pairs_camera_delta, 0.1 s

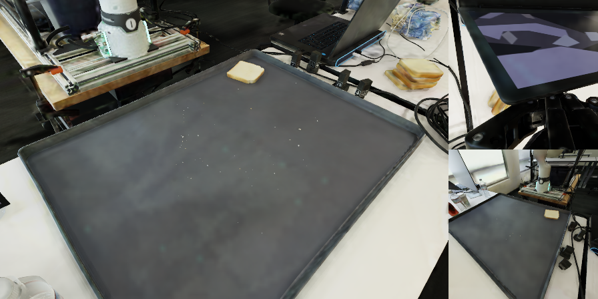R 464 -465 753, 30 42 85, 65 -75 14, 1. Camera 466, 3 -70 -72

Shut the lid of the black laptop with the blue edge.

position x=-24 y=-26 z=+15 rotation rx=+0.2 ry=-0.3 rz=+1.6 grip=-1
